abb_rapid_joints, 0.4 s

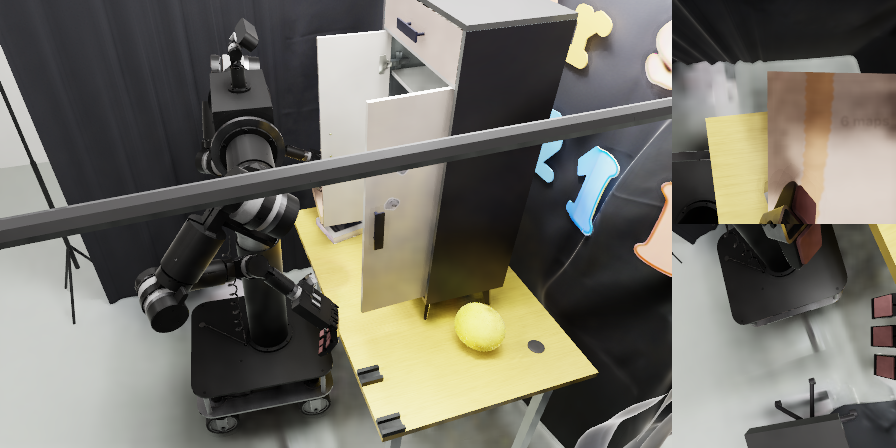R joints 51 -79 -106 -116 141 -42 -125, 156 -385 171, 33 69 -65, 7 -70 -71, 94, tips -32 88 163, 13 187 209, 9 213 185, 11 232 154. L joints 97 114 44 91 -66 -44 -83, 396 407 136, 28 -79 -54, -55 -60 58, 117, tips -34 -92 163, 56 -219 212, 49 -245 186, 49 -262 153. Torso joints 54. Base. Camera 17 -1528 1475, 17 77 -62, 98 -22 0
T_ROB_R: MoveAbsJ [50.6,-78.9,-106.0,-115.9,141.2,-42.3,-125.0], vmax, fine, tool0;
T_ROB_R: g_MoveTo 93.7;
T_ROB_R: Set_thumb [-32.4,88.4,163.4];
T_ROB_R: Set_index [12.8,187.0,208.5];
T_ROB_R: Set_middle [9.5,213.2,184.9];
T_ROB_R: Set_ring [10.7,232.0,154.4];
T_ROB_L: MoveAbsJ [97.3,114.2,43.6,90.7,-65.8,-43.8,-82.9], vmax, fine, tool0;
T_ROB_L: g_MoveTo 117.4;
T_ROB_L: Set_thumb [-33.5,-92.1,162.5];
T_ROB_L: Set_index [56.5,-218.7,212.0];
T_ROB_L: Set_middle [49.1,-244.5,186.4];
T_ROB_L: Set_ring [48.9,-261.6,153.1];
Set_torso [53.8];
Set_base [0.0,0.0,0.0];

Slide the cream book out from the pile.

T_ROB_R: Set_thumb [-33.0,88.2,163.3];
T_ROB_R: Set_index [12.6,186.9,208.5];
T_ROB_R: Set_middle [9.9,213.5,185.1];
T_ROB_R: Set_ring [10.8,232.1,154.5];
T_ROB_L: MoveAbsJ [98.1,113.8,45.0,90.7,-66.4,-42.6,-83.3], vmax, fine, tool0;
T_ROB_L: g_MoveTo 117.3;
T_ROB_L: Set_thumb [-34.1,-91.6,163.0];
T_ROB_L: Set_index [56.0,-218.7,212.0];
T_ROB_L: Set_middle [49.7,-244.7,186.5];
T_ROB_L: Set_ring [48.8,-261.8,153.2];
Set_base [-0.3,0.2,0.0];
